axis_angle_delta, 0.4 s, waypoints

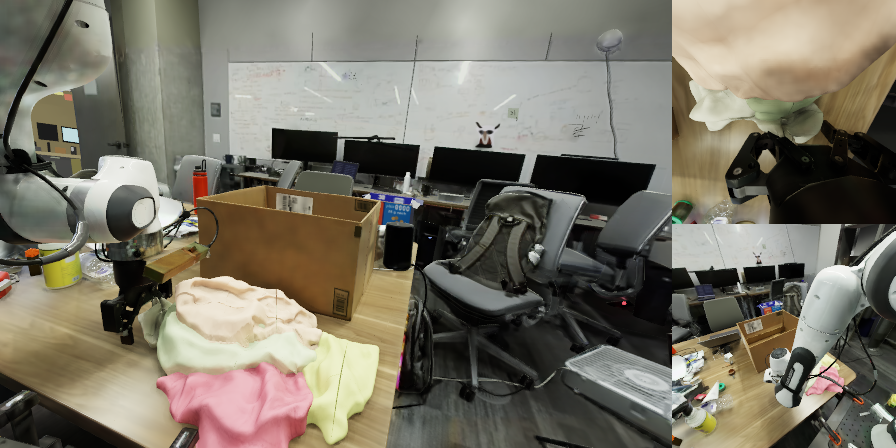R 438 182 29, 0 0 -100, -100 -5 0, 72. Camera 17 -266 412, 96 16 -25, 18 -98 8

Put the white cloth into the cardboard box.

position: 0.0 -0.1 -0.6; rotation: 0.18 0.00 -0.98 1.0; gripper: 1.2
